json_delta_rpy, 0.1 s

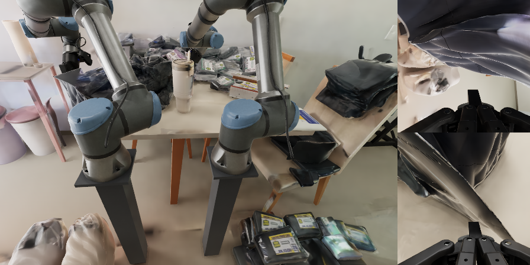R 639 -64 103, -13 54 -83, 97 24 1, 0. L 457 499 114, -81 -10 -58, -59 13 80, 0. Camera -474 -13 497, 80 -13 -59, -12 -99 6

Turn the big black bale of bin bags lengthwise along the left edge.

{"right": {"position": {"x": 1.6, "y": 0.4, "z": 0.5}}, "left": {"position": {"x": -1.1, "y": -0.3, "z": 0.0}}}
